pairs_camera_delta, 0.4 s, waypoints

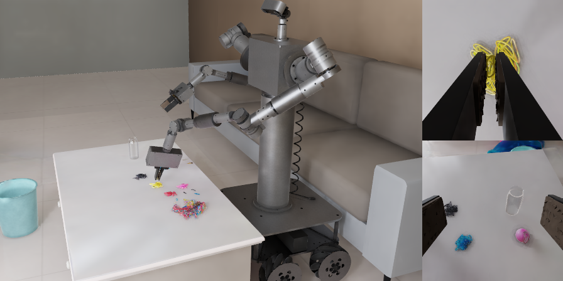R -239 -175 2240, -75 66 -6, -33 -29 90, 78. L -253 170 2011, -32 78 54, 92 10 39, 6. Camera 897, 0 -94 -34

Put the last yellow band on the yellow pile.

R: position x=+0 y=+0 z=+0 | L: position x=-2 y=+5 z=+0 rotation rx=-0.1 ry=+0.1 rz=+0.0 grip=-6
